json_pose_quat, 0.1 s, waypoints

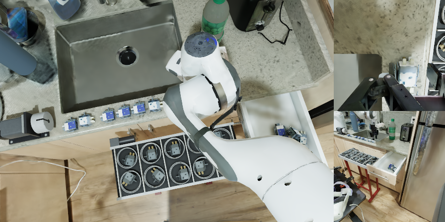R 713 118 51, 1 -2 -100, -99 -15 -1, 52. Camera 444 181 850, 26 5 -97, -4 -100 -6
{"arm": {"position": [0.713, 0.118, 0.051], "rotation": [0.005, 0.759, -0.651, 0.010], "gripper": 0.052}}

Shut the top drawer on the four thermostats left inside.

{"arm": {"position": [0.644, 0.063, 0.068], "rotation": [0.000, 0.668, -0.744, 0.001], "gripper": 0.009}}
